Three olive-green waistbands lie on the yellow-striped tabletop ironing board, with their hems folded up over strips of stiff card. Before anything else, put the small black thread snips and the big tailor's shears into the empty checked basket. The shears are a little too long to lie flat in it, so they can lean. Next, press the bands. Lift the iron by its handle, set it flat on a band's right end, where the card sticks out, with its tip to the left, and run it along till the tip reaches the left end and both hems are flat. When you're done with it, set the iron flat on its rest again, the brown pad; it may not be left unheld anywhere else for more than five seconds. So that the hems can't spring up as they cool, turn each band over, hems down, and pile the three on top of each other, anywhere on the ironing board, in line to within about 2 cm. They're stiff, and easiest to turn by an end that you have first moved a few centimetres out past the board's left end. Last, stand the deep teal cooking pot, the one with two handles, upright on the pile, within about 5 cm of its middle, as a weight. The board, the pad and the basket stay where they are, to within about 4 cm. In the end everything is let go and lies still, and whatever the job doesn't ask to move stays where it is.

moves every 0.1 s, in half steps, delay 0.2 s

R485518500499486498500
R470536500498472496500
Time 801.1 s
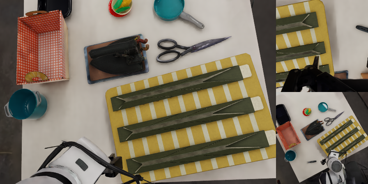C576 R451635234493599513400493494088e447533112

R453554503499458494500
R443566505499450492500
R441572506499446492500
R442574508498444490500
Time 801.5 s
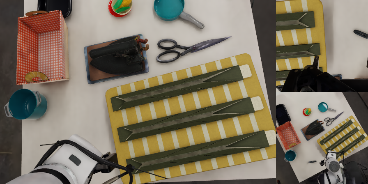C576 R446639233492599511402494482088e449532115

R443572509500444489500
R443572509500442491500
R443572509499442492500
R443574509499442492500
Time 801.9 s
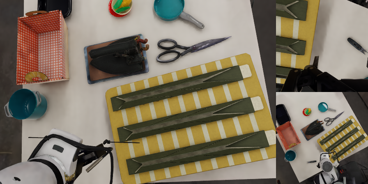C576 R437650233493599507410497456088e450529124

R443574509499442492500
R442574512499442492500
R440574513499442492500
R441572515499442492500
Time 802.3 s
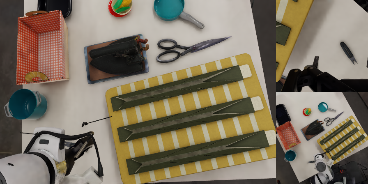C576 R428660232495600505426499433088e449527135

R458550518499458494500
R461546521498460494500
R464540522498462496500
R464540522500464496500
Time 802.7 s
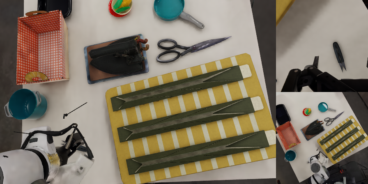C576 R420670231497600502445500416088e446527147

R472530521501474497500
R474526520501478497500
R477522518501478497500
R477520518502480499500
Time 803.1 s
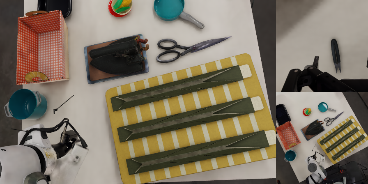C576 R415676232498600500458499409088e442528155

R479518518502482499500
R481516517502484499500
R481514517502484499500
R481514517502484499500
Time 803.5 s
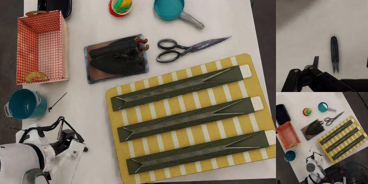C576 R413679232499600500466499406088e440529159

R481512517502484499500
R486508517502488499500
R490504517502492499500
R494502516
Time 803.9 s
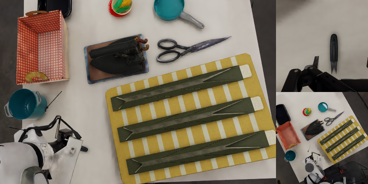C576 R411681232500600499472499404088e438529161

R496500515
R496498515
R496498515
R495498513
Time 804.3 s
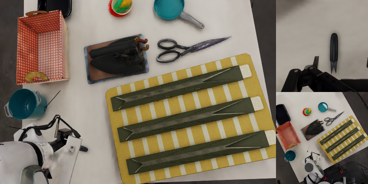C576 R410682232500600499473499404088e438530162

R498500510
R498500505
hold
hold
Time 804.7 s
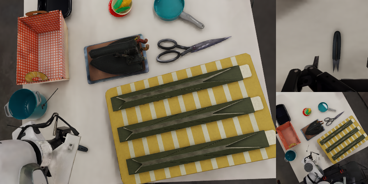C576 R410681234500600500475500403088e438530163

hold
hold
R502522499500500500464
R502540499500500500464
R504552498500500500467
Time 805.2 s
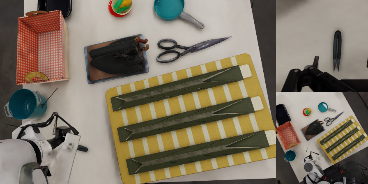C576 R410682235500600500475500403087e437530164

R503544497498500501478
R503540497498502501485
R502532499498502501495
R501528502
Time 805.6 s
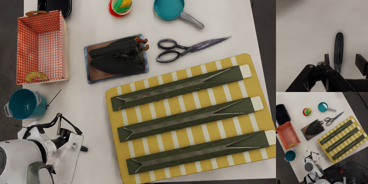C576 R410687234500600500476500403053e435532169

R501524502
R499522503
R499520503
R501520502
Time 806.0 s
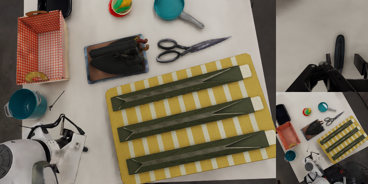C576 R410691234500600500476500403049e433534173

R501522502
R501516502
R501510502
R501504502
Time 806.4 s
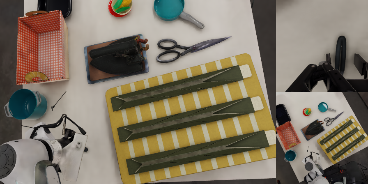C576 R410694234501600500476500403049e432535175

hold
hold
hold
hold
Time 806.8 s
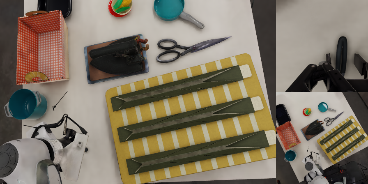C576 R410695234500600500476500403049e432536177

hold
hold
hold
R500500500502500499460
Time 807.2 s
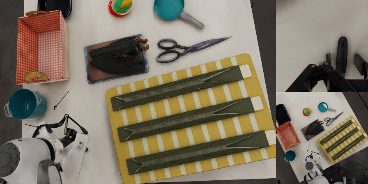C576 R410695234500600499475499403049e432536177

R500500500502500499460
R499500498500500500460
R501500497500500500465
R502502495499500498476
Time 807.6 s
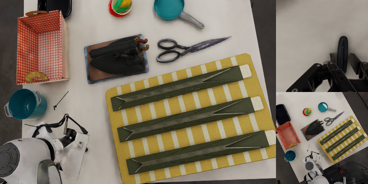C576 R410695235499600500475500403030e432536177

R501502493499500498482
R501502493499500498482
R501502493499500498482
R501502493
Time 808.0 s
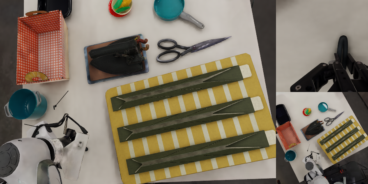C576 R410695235499600500475500403019e432536177

R501502493
R502502495
R502502495
R501466497
R499432503
R489394531498506501490
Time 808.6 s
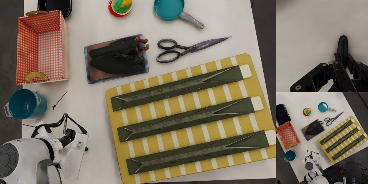C576 R410695235500600501475501403019e432535176

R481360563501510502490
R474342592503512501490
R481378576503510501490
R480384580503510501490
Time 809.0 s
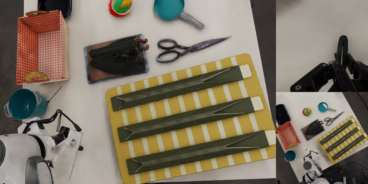C576 R408685238500600499473499404019e435532170

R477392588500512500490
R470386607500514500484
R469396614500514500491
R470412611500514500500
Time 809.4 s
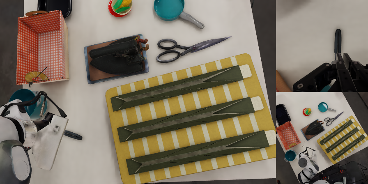C576 R404669249500600500468500405007e437530164

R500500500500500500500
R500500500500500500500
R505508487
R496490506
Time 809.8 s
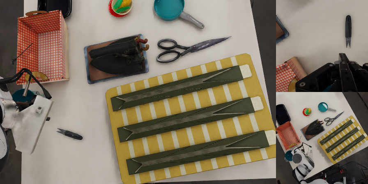C576 R401660258500600500463500407001e437530165

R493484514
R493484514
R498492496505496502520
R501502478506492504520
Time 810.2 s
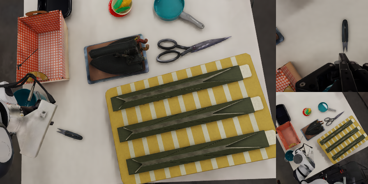C576 R402661256501600499463499407001e437530165

R504506468506490504526
R507506462506490504517
R508502464506490504518
R509500466506488504511
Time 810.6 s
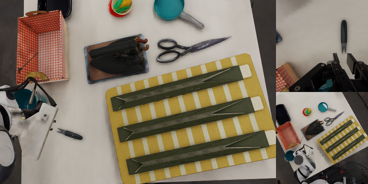C576 R402664254500600500465500406027e437530164

R506516469503488503515
R505534472503490503507
R504558483503492503506
R501578493503494503500
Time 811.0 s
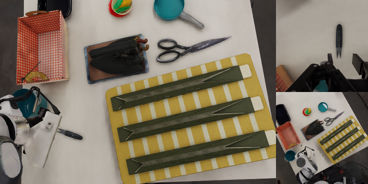C576 R403667249500600500467500405046e438530162

R498584501503494503500
R496586506501494502500
R496576511
R495564513
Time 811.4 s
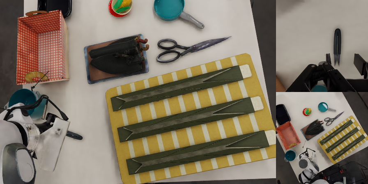C576 R404677246500600501469501405049e436531167

R494544516
R492534517
R491526519
R492524521
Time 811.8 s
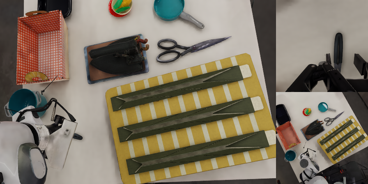C576 R405686245500600501469501405049e432534174

R492522521
R494520520
R494520520
R493520518
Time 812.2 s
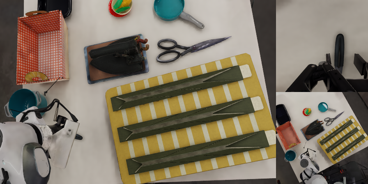C576 R404690245501600501470501405049e431536177

R493518518
R493512518
R494508520
R494502520
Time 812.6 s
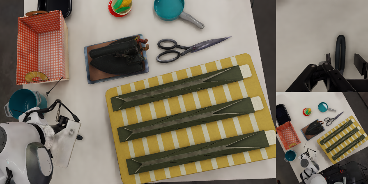C576 R404693245501600501470501405049e430537179

R494500520
R494500520
R493500518
R496500515
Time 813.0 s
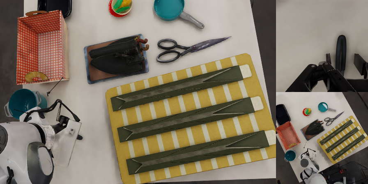C576 R404693245501600501470501405049e430538180

R498502510
R498502505
hold
hold
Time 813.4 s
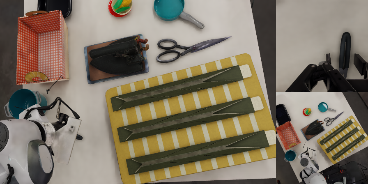C576 R404693247499600502471501404049e430538181

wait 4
R504500494
R506504489
R508506483
R511510480
R510510478
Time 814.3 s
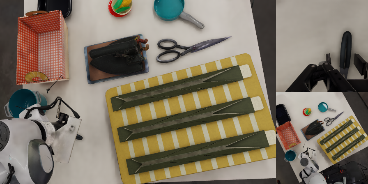C576 R403694248499600501471501404049e430539182

R510506483
R507504486
R506500489
R504500489
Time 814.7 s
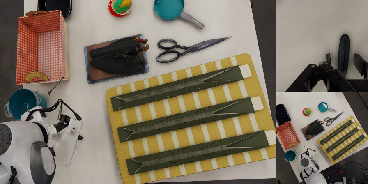C576 R404695246499600501471501404049e430539182

R504500489
R505500491
R504498494
R503496497
R501496497
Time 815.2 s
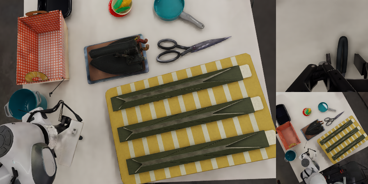C576 R404696245499600501471501404049e430539182

R501496497
R501496497
R501496497
R501496497
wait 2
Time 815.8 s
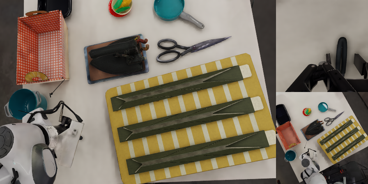C576 R405696245499600501471501404049e430539182

hold
hold
hold
hold
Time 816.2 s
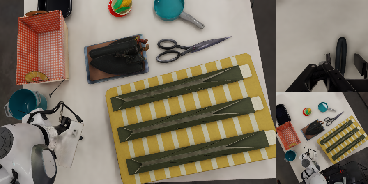C576 R405695245499600502471501404049e430538181

hold
R500502500497502499460
R500502500497502499460
R500502500497502499460
R500502500497502499465
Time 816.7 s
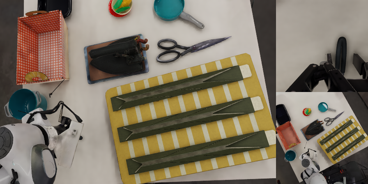C576 R405695245499600502471501404041e430538181

R500502500497502499476
R500502500499502498482
R501502502499502498482
R501502502499502498482
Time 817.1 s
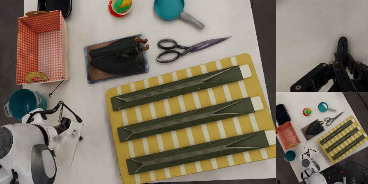C576 R405695245499600502471501404019e430538181

hold
hold
hold
hold
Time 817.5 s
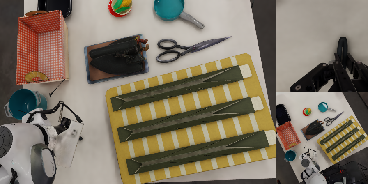C576 R405695245499600501470501405019e430538181

R498468505
R499432507
R492392527500502500490
R489358544503504501490
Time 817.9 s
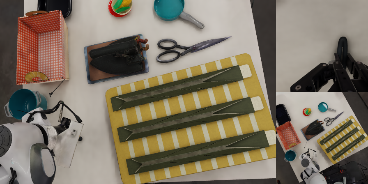C576 R405694245500600500470500405019e430538180

R484342559503506501490
R482340564504508500490
R482346569503510501490
R483354571503510501490
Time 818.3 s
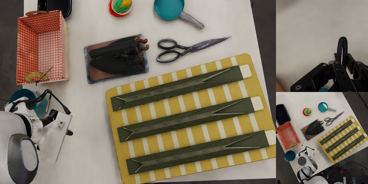C576 R402677251499600500467499406019e434533171

R481364578502510499490
R480370585502510499490
R476384595502512499490
R475398603502512499490
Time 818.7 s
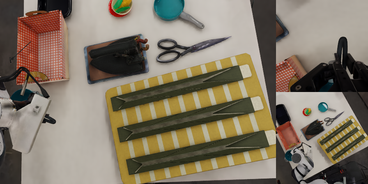C576 R399654261499600500462500408019e437530164

R476430600500512500490
R477462597499510498490
R476494595499510498490
R476510595499510498490
